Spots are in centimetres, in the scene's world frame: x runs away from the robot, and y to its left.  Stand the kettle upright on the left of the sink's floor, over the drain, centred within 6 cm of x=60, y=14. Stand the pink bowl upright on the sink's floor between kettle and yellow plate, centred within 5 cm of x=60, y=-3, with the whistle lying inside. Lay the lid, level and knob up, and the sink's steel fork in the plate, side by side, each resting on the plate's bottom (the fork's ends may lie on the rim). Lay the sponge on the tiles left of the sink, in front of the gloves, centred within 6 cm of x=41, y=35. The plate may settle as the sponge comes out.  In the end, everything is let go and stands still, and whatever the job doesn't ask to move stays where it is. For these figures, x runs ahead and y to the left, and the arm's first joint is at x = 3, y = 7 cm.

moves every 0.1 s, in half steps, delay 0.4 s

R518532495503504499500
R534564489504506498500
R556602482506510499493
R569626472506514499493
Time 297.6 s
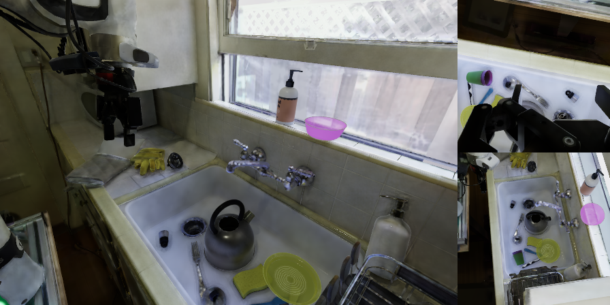C527 R436554367496596473421513560088e354462306

R577638468506516499490
R579642469506516499500
R581642470506514499492
R579640472506514499500
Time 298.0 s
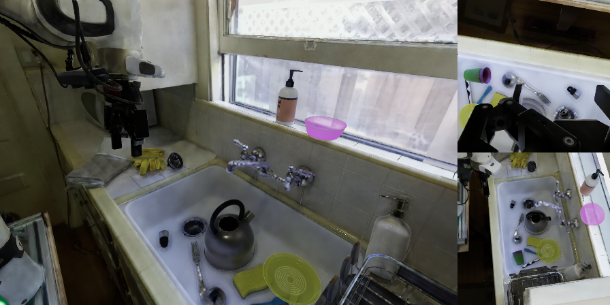C527 R440562367496597476423512563084e357460308

R582640471506514499492
R582642471506512499500
R583644469506512499493
R586644469503510499500
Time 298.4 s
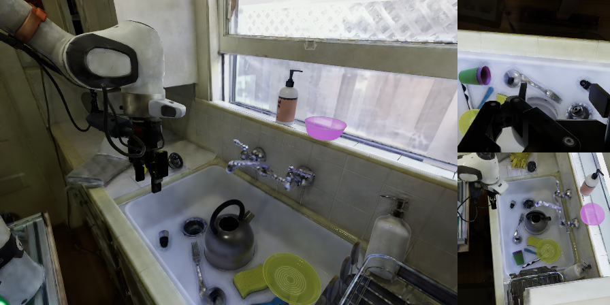C527 R451583363495598482428509569075e369457317

R589642471504510501493
R594644474504512501495
R595646477507512500492
R595650477507512500500
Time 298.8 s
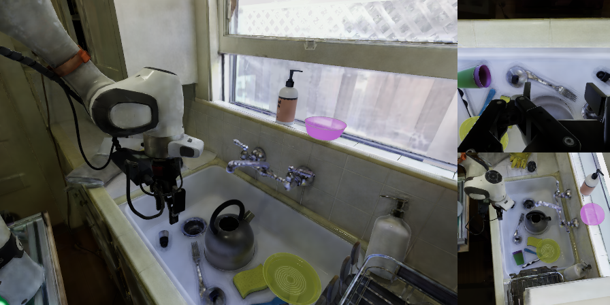C527 R461603359495599487434507575067e388457329

R593652476507512500493
R593654480507512500500
R588654484510512499493
R583654488510510499500
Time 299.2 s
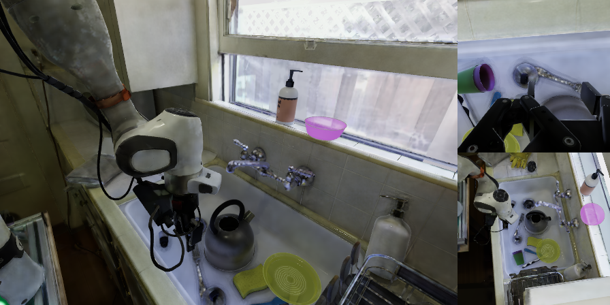C527 R471622355496599491439505579058e410464340

R562636494508508498500
R547618498507504500500
R530578506
R522542510
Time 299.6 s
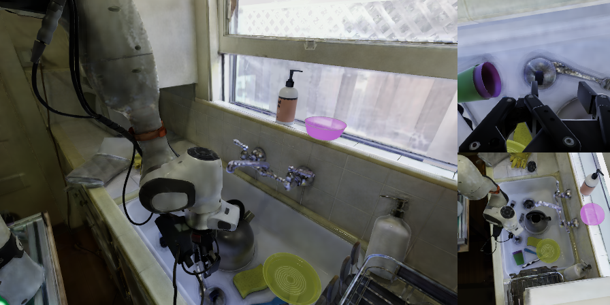C527 R482642351496600494445503583051e431478345

R518516510
R516500508
R513496506
R508496503
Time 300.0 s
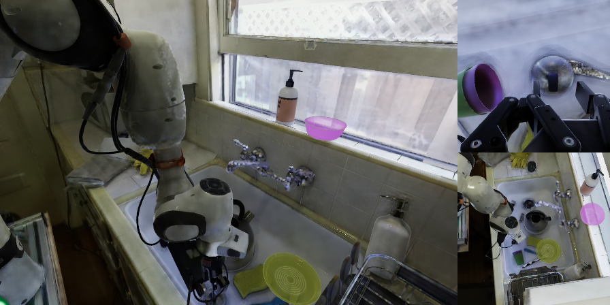C527 R487659349496600496447501585049e443492344

hold
hold
hold
R496500499
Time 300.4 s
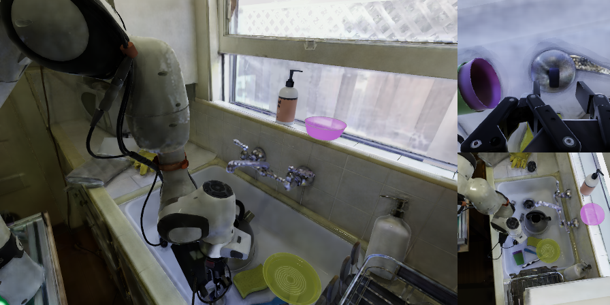C527 R489660351496600497447501585049e445494344

R494500501
R496500499
R496500499
hold
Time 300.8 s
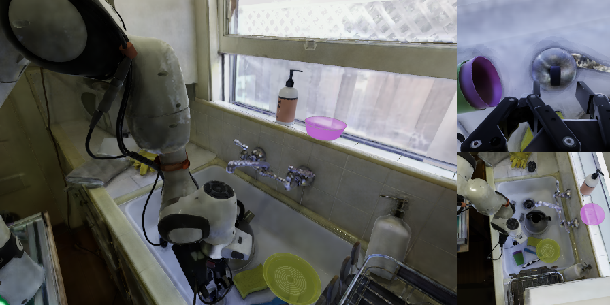C527 R490660351496600498447500585049e445494343

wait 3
R501520503500498500500
R502540504500494500500
R501556506498492499500
R504566505498492499500
R508566506499494497500
R511560505501496496500
R514548504501496496500
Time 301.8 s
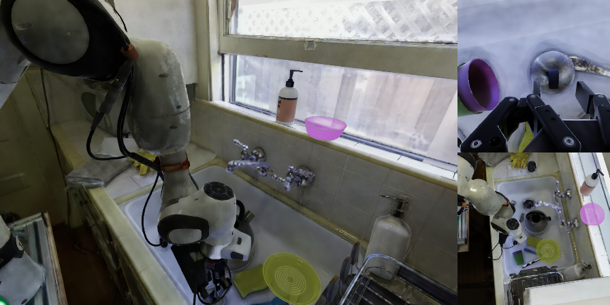C527 R488661351495600498446499584049e446495344

R515538503499496494500
R515528503499496494500
R515522503500498493500
R515516503500498493460
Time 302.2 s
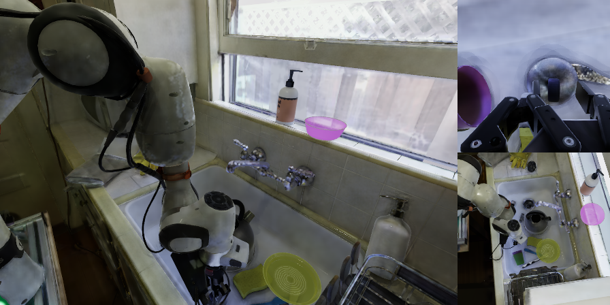C527 R487669351494600497445499583049e449501345

R513512502501498496460
R512510503501498496460
R512510503501498496464
R511510502501498496474
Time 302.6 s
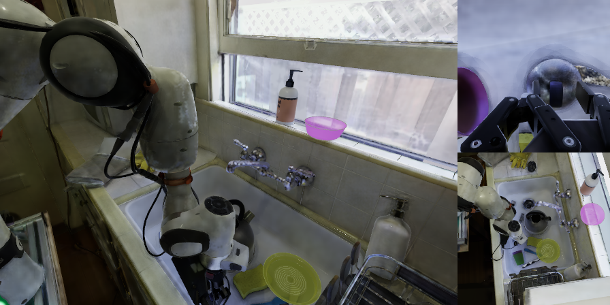C527 R487672351494600497445499583048e450504345

R506508502499498497483
R502508501498498499485
R500506500500498500485
R500506500500498500485
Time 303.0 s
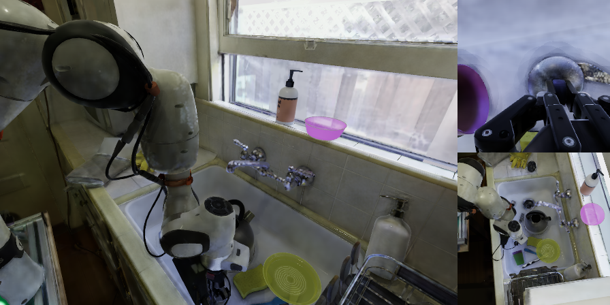C527 R489673351495600497444500583017e450505345

R498506499
R498506499
R499506497
R499506497
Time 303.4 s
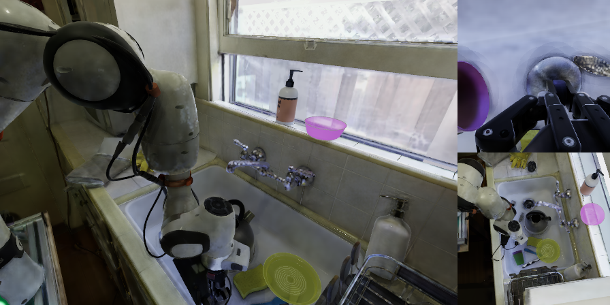C527 R489673351496600498444500583016e451505345

R502484497
R505462496
R509438494
R512416493
R508406491
R501402488
R490420486
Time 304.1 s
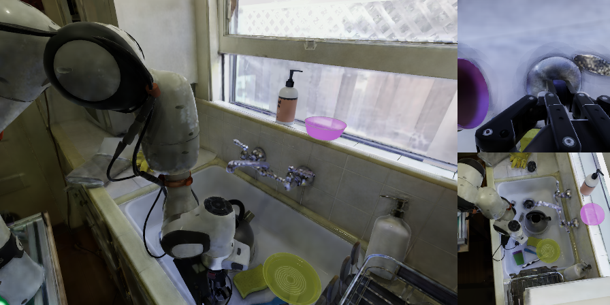C527 R490672352497600498443500582016e450505345

R481440485
R476456486
R476468486
R477470487
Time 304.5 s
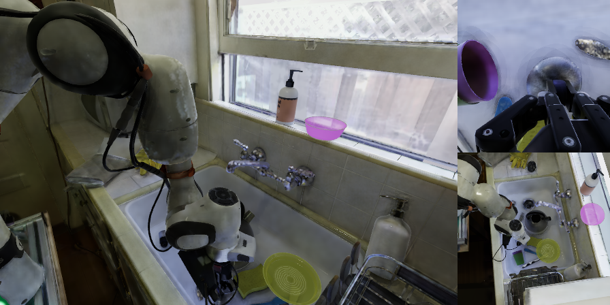C527 R494665353498600498443501582016e448500345

R480470487
R486470488
R491474492
R495482497
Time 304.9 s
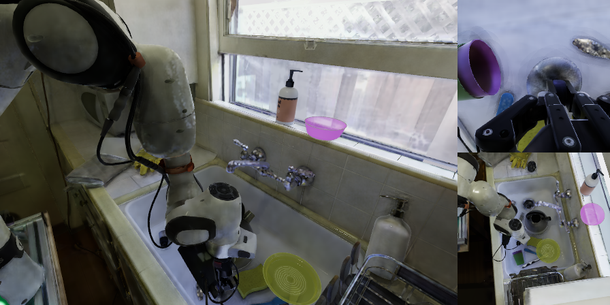C527 R494662352498600498443500582016e447497344

R498492499
hold
R501506503
R503508502
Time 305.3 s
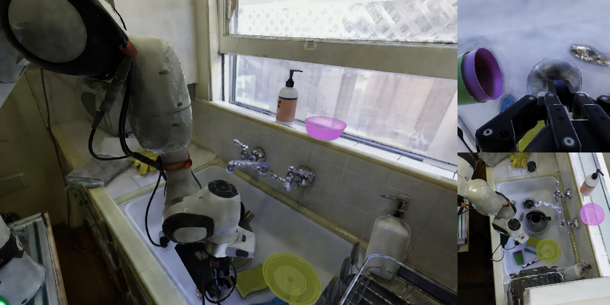C527 R492659351496600497443500582016e445494343

R503508502
R505508503
R505508503
R505508503
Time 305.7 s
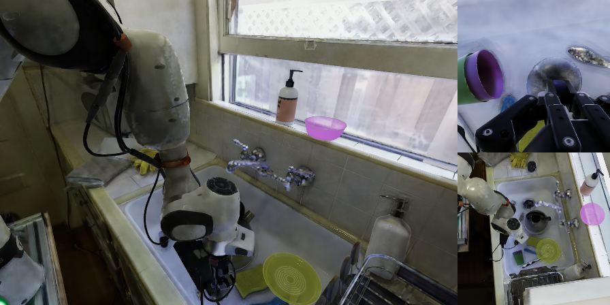C527 R491657350496600497443500582016e444492343

R505508503
R505508503
R507506504
R507504504
R505502503
R503500502
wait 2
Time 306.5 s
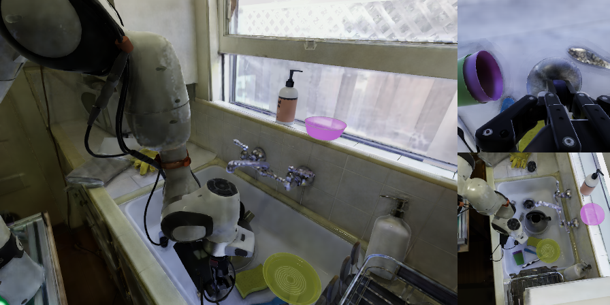C527 R491658350496600497443500582016e444493343

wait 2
R533484493
R569468486504502501490
R608454483
R633444478507502504490
R642448497506496506490
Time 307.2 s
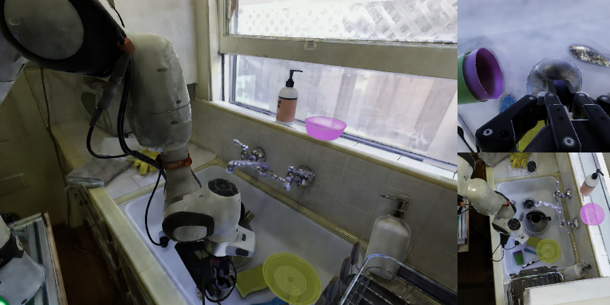C527 R492658351496600497443500582016e445493343

R644458519503490507490
R641484549501486506490
R639512569500482507490
R639536572501484506490
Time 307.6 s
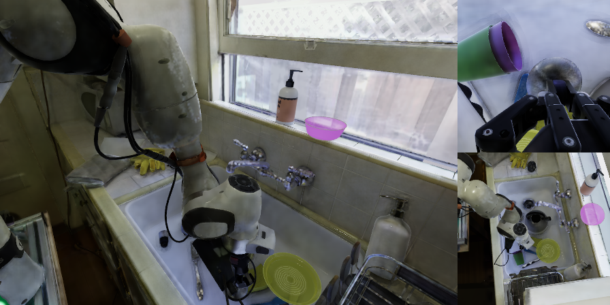C527 R507653349497600499445499584016e446494340

R644552568501486506490
R651558558501490506490
R652560549503492507490
R616548535502494504490
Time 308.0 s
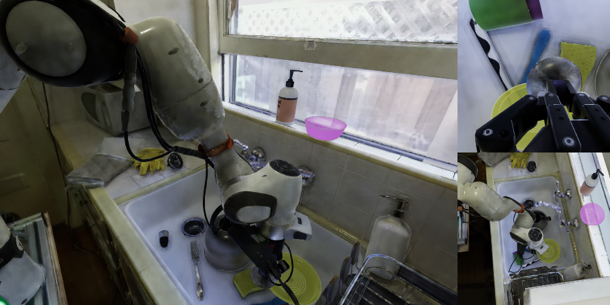C527 R527647355496600499442499581016e449499340

R599558528503494502490
R583564524504494501490
R557566519503494502490
R537566513504494501490
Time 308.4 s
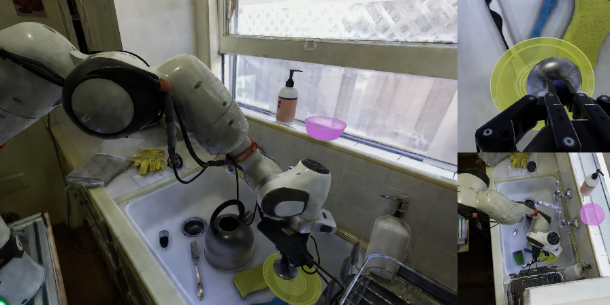C527 R545652363493600498439497579016e455517343

R522556510503494499490
R513542509503494499490
R508524506503494502490
R506514506503494502490
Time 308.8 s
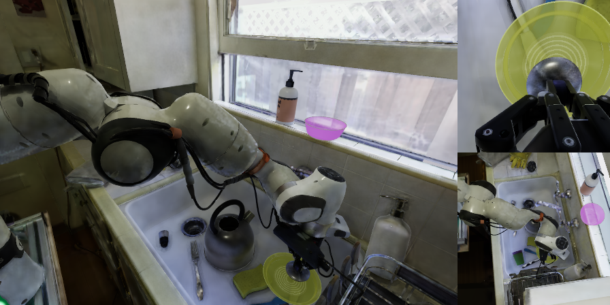C527 R555660366493600499439497579016e458536344

R504506505503494502490
R501504506503494502490
R499504504502494504523
R498502503502494504523
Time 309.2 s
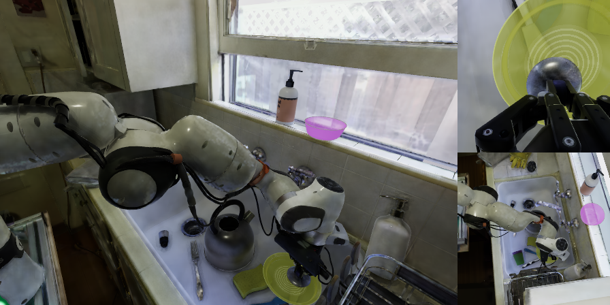C527 R557666366494600499439497579016e457546343

R498502503502494504523
R499502504503496502515
R498504503503496502505
hold
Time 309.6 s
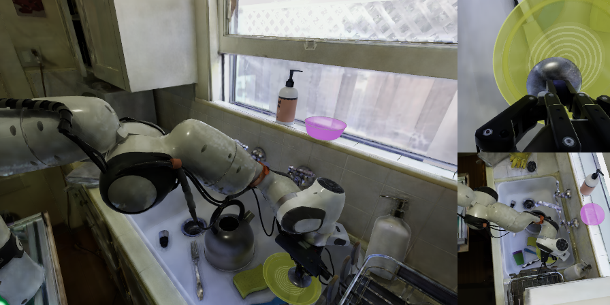C527 R558667366494600499439497579020e457549343

hold
hold
hold
hold
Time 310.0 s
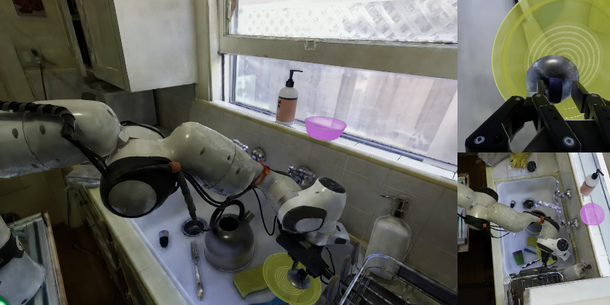C527 R558667367493600499437496578038e457550343

hold
hold
hold
hold
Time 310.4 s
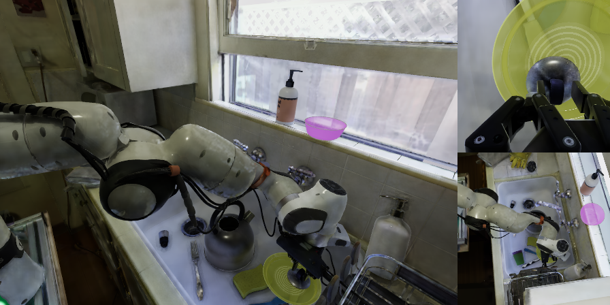C527 R558667367493600500437495577038e457550343

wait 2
R498462499498502499500
R497426498498504499500
R470418487497518498500
R455426481497524498500
R411434464497540498500
R372446447495556497500
R337454431493570496500
R292472425491578503500
R246502423492584512500
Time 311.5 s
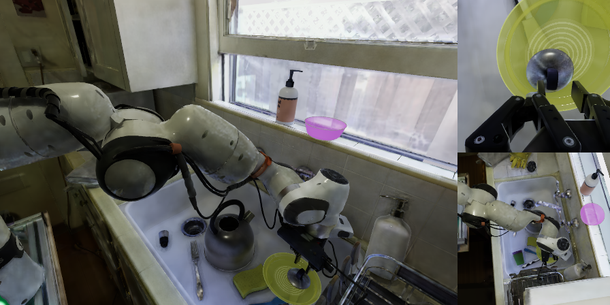C527 R558659367495600501441497580038e457538343

R226524431493588514500
R226532438494588516500
R246526452497588515500
R294500470498586506500
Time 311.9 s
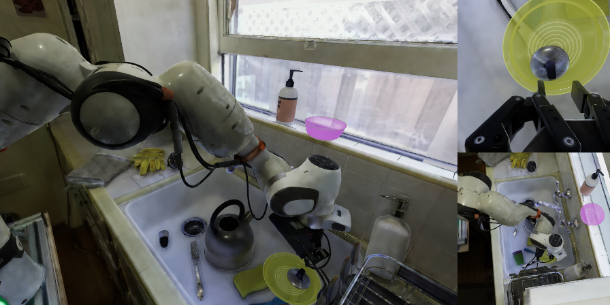C527 R555647365506600503465499594038e455517344

R343476490501586498500
R371462502503584495500
R382464510503584495500
R385470514503584495500
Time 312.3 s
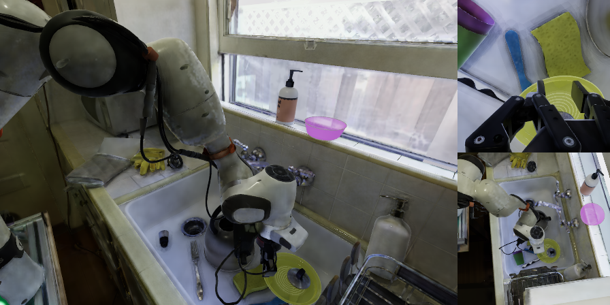C527 R523654360499600501505499600038e448502348

R387482518502584494500
R387488521502584494500
R388502523498584492500
R389510522497584491500
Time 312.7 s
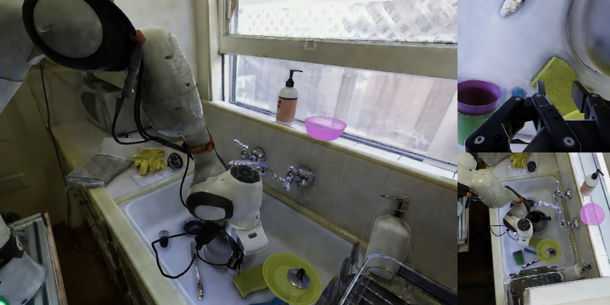C527 R505653363499600504543497590038e443494352

R393532522492582490500
R399554521488578489500
R428568510487560491495
R456578497488544492495
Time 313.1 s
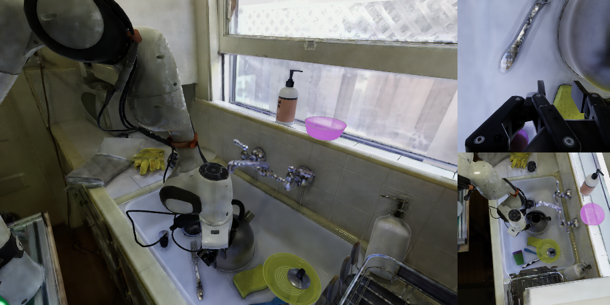C527 R490655369502600505574495567038e439492356

R486556486490528493500
R506534480494520494500
R519512479497514493500
R519498482497510493500
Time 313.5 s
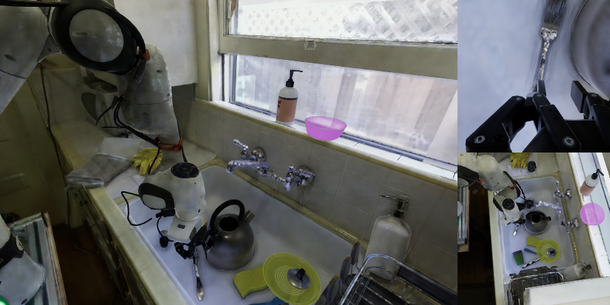C527 R475662375505600501592495540035e437496364

R516494484497510493500
R513494485497508493500
R509496487498508496500
R504498491
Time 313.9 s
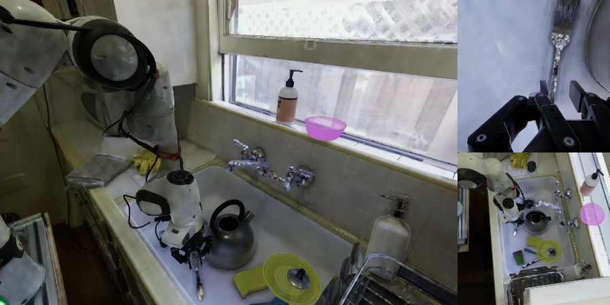C527 R472668375506600498594495534033e439502368

R501498491
R499498494
R498500496
hold
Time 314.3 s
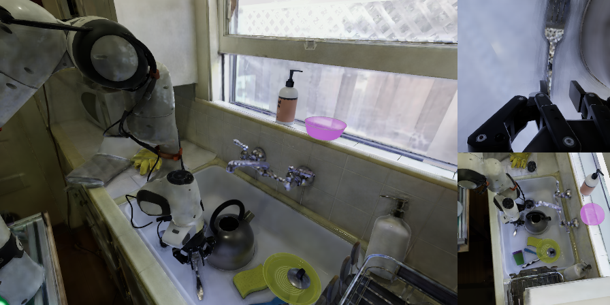C527 R474668374508600497595493531033e439502367

hold
hold
hold
hold
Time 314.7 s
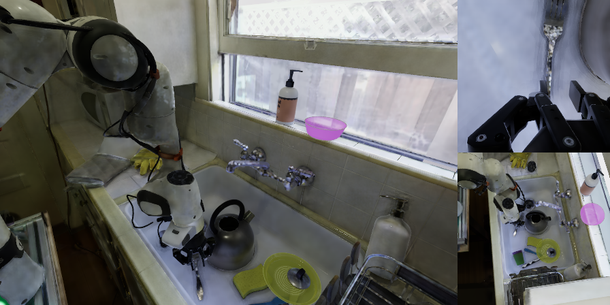C527 R474667373508600497595493530033e439502367

hold
hold
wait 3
R501504498
R501510498500502500500
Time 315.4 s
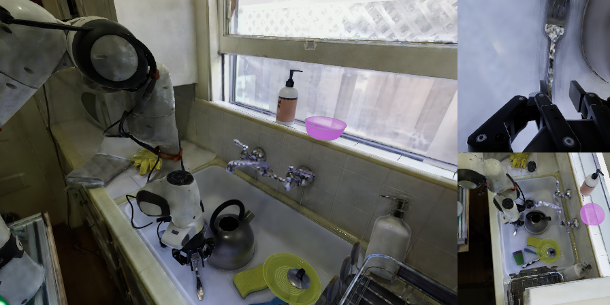C527 R474668373508600497595494530033e439503367

R502516497500504500500
R502520497500506500500
R506518499501506498500
R508522503501506498500
R509524504503506499500
R510526507503506499500
R509526508504506501500
R510528509504506501500
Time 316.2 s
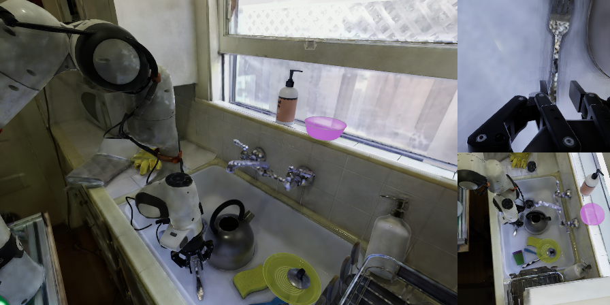C527 R473669371508600495596494528033e440504368

R510528509
R510528509
R510522509
R509524511
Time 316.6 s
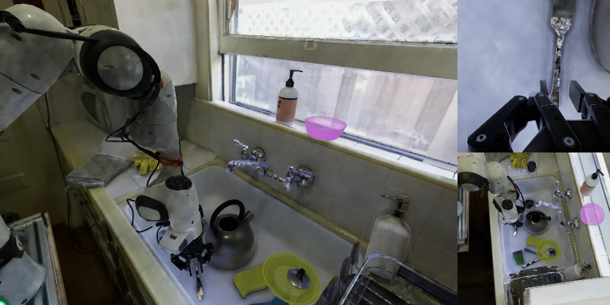C527 R473671370508600495596494527033e441506368

R511524512
R511524512
R512526511
R512528511
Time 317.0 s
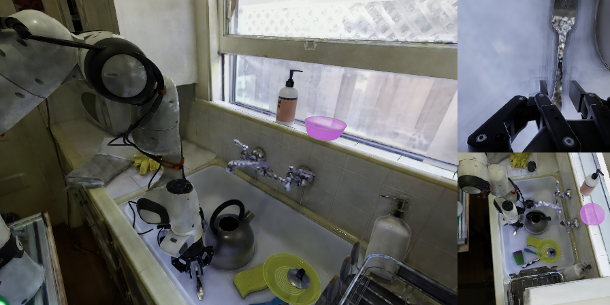C527 R473674370508600495597494525033e442509367

R512524511
R512524511
R511524512
R511524512
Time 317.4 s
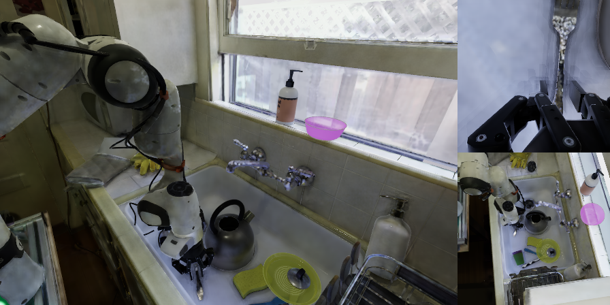C527 R473676370508600494597494525033e443511367

R511526512
R511526512
R500500500500500500500
hold
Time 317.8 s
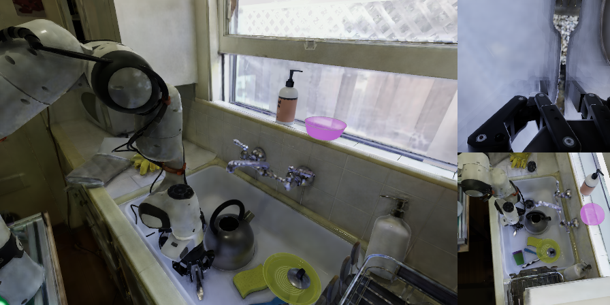C527 R474678370508600494597494524033e444513367

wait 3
R500498500
R500498500500500500467
R500498500500500500467
R500498500500500500469
R502498501500500500479
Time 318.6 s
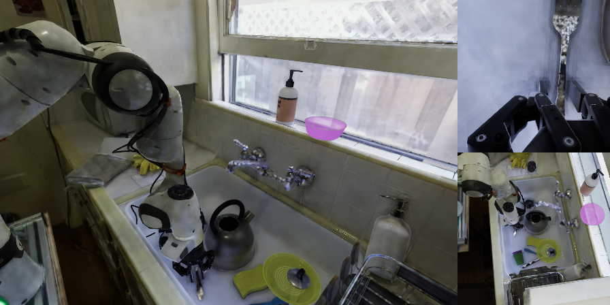C527 R474679370508600494597494524034e444513367

R502500501500500500489
R502500501500500500490
R502500501500500500490
R502500501500500500490
